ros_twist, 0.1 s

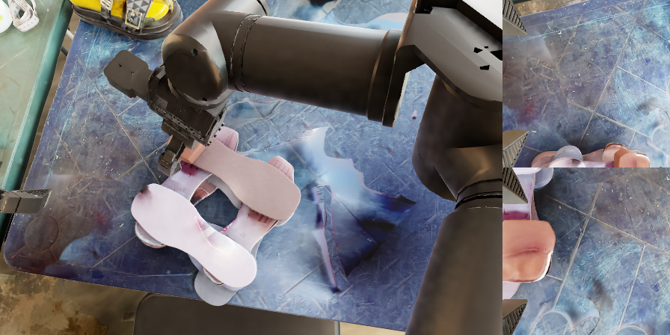R 417 18 65, 10 28 -95, 87 -49 -5, 108. L 315 267 150, 28 -12 -95, -42 -91 -1, 108. Camera 158 -195 703, 31 14 -94, 4 -99 -14

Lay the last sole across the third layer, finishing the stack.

right_twist: {linear: {x: 0.009, y: 0.002, z: 0.134}, angular: {x: 0.02, y: -0.02, z: 0.00}}
right_gripper: {position: 0.108}
left_twist: {linear: {x: 0.000, y: 0.000, z: 0.000}, angular: {x: 0.00, y: 0.00, z: 0.00}}
left_gripper: {position: 0.108}
